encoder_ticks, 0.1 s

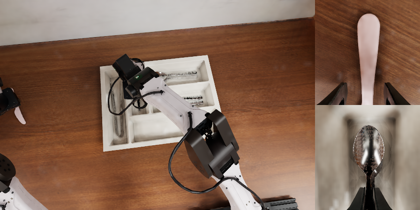R joints 34 141 118 -47 6 33, 475 47 32, 33 10 -94, 1 -99 -10, 10. L joints 30 139 112 -41 2 5, 482 525 20, 32 15 -93, 42 -91 0, 38. Camera 162 9 756, 32 -5 -95, -11 -99 1
2434,3656,3391,1518,2117,2418,10,2384,3631,3327,1582,2069,2107,38

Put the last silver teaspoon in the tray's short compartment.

2436,3655,3387,1520,2114,2422,0,2384,3632,3305,1592,2072,2106,38
